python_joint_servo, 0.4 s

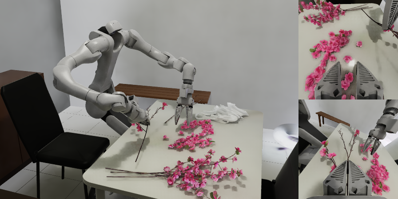R joints -117 -70 28 -102 22 29 63, 333 -251 100, 18 74 -64, 93 8 35, 4. L joints 16 23 64 -93 -2 55 -65, 500 -102 62, 1 -47 -88, -100 2 -2, 65. Camera 874 -1733 823, -32 88 -34, 94 34 0
right.servo_j([-2.043, -1.226, 0.483, -1.779, 0.376, 0.498, 1.106])
right.gripper.move(0.004)
left.servo_j([0.283, 0.396, 1.113, -1.628, -0.027, 0.968, -1.129])
left.gripper.move(0.065)

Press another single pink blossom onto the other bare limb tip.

right.gripper.move(0.000)
left.servo_j([0.182, 0.292, 1.202, -1.511, -0.097, 1.037, -1.086])
left.gripper.move(0.066)
